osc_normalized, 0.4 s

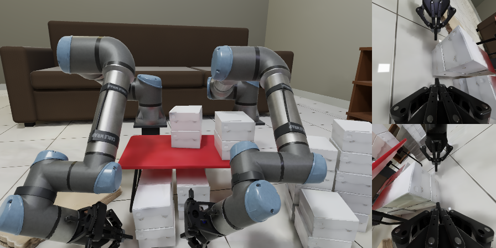R 615 -308 56, -35 74 -58, 82 -6 -56, 0. L 629 -143 60, -52 -47 -71, -82 5 57, 1. Camera 1203 -216 569, -95 12 -28, 12 99 1

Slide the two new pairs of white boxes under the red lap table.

[0.056, 0.091, 0.011, -0.002, 0.041, 0.000, 1.00, 0.043, -0.107, 0.001, 0.026, 0.036, -0.021, 0.99]
